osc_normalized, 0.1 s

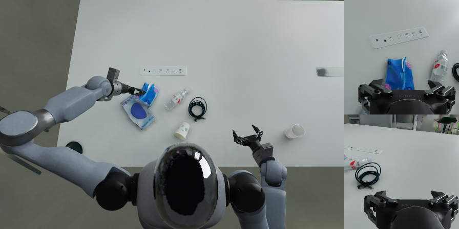R 297 -338 149, 79 19 -58, 25 -97 3, 103. L 506 215 136, 33 -44 -84, -41 -86 29, 103. Camera 28 31 1227, 30 0 -96, 1 -100 1

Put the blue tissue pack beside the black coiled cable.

[0.000, 0.000, 0.000, 0.000, 0.000, 0.000, -1.00, 0.050, -0.026, -0.063, -0.001, 0.025, -0.014, -1.00]
